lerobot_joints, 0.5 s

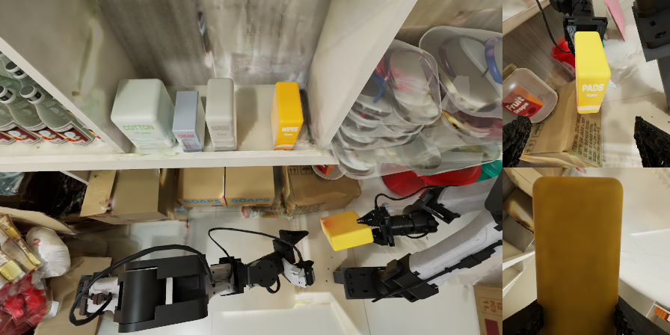R joints -39 121 40 -62 -44 -12, 149 -341 320, 0 90 -44, -78 -28 -56, 42. L joints -85 134 56 65 -16 31, 94 -165 352, 36 -91 -23, -82 -18 -55, 94. Camera 51 6 1038, 40 -2 -92, -3 -100 1
{"right_j1.pos": -39.4, "right_j2.pos": 120.6, "right_j3.pos": 40.2, "right_j4.pos": -62.1, "right_j5.pos": -43.8, "right_j6.pos": -11.8, "right_grip.pos": 44, "left_j1.pos": -84.9, "left_j2.pos": 134.0, "left_j3.pos": 55.6, "left_j4.pos": 64.8, "left_j5.pos": -16.3, "left_j6.pos": 30.9, "left_grip.pos": 100}

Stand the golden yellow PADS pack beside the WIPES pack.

{"right_j1.pos": -39.4, "right_j2.pos": 120.4, "right_j3.pos": 39.8, "right_j4.pos": -69.8, "right_j5.pos": -45.8, "right_j6.pos": -12.6, "right_grip.pos": 0, "left_j1.pos": -84.5, "left_j2.pos": 134.6, "left_j3.pos": 56.1, "left_j4.pos": 65.3, "left_j5.pos": -15.5, "left_j6.pos": 30.5, "left_grip.pos": 100}
